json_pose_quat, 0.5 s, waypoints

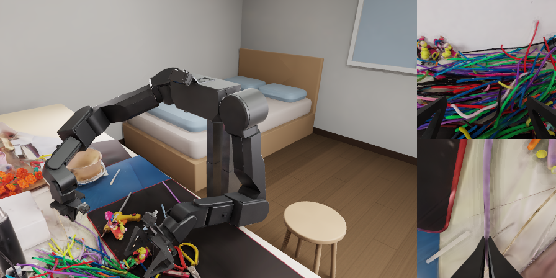R 474 -204 16, -3 -7 -100, 95 30 -5, 3. L 439 232 116, 92 1 -38, 1 -100 -1, 99. Camera 684 778 730, -61 -67 -41, -74 67 0
{"right": {"position": [0.474, -0.204, 0.016], "rotation": [0.010, 0.592, 0.805, -0.036], "gripper": 0.003}, "left": {"position": [0.439, 0.232, 0.116], "rotation": [0.007, -0.831, -0.001, -0.556], "gripper": 0.099}}

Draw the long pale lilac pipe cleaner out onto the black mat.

{"right": {"position": [0.469, -0.292, 0.032], "rotation": [0.031, 0.590, 0.805, -0.054], "gripper": 0.000}, "left": {"position": [0.440, 0.230, 0.118]}}
